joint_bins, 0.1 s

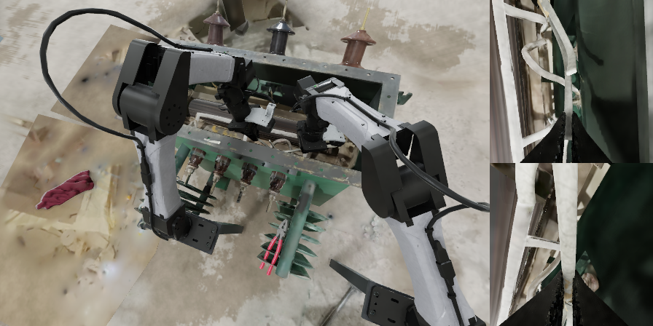R joints 40 156 124 -65 -10 103, 341 34 764, -21 6 -98, -88 -44 16, 10. L joints -5 130 81 -57 24 91, 321 194 810, -30 -39 -87, -95 11 28, 8. Camera 79 27 1461, 22 24 -94, 33 -93 -16

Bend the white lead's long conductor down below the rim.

128 128 128 128 128 128 0 130 128 126 131 130 131 2
